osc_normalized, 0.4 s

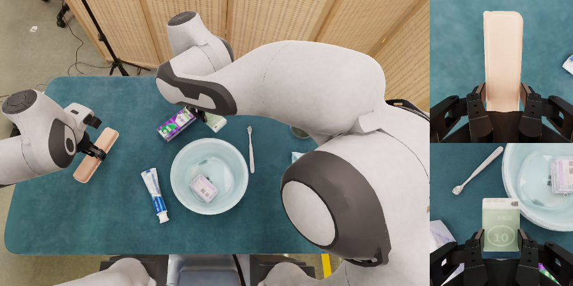R 524 9 155, -20 -18 -96, -73 68 2, 43. L 386 386 111, -1 0 -100, -39 -92 0, 47. Camera 144 -17 859, 36 1 -93, 3 -100 0

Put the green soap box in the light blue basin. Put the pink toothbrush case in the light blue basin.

[-0.186, -0.002, 0.005, -0.004, -0.006, 0.434, 0.94, 0.000, 0.000, 0.000, 0.000, 0.000, 0.000, 0.83]
